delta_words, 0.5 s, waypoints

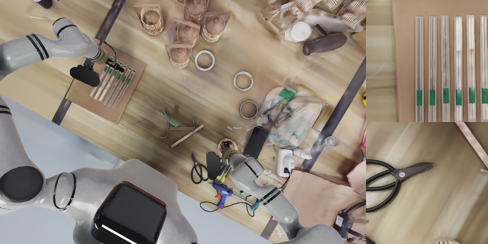R 180 876 -171, -2 100 1, -4 -1 100, 22. L -292 840 190, 0 100 0, -87 0 50, 65. Camera 961, 0 100 -6, 100 0 0

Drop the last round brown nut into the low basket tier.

R right 30 down 34 near 12 cw 1 tipright 1 close 9 L right 0 tipaway 0 open 1
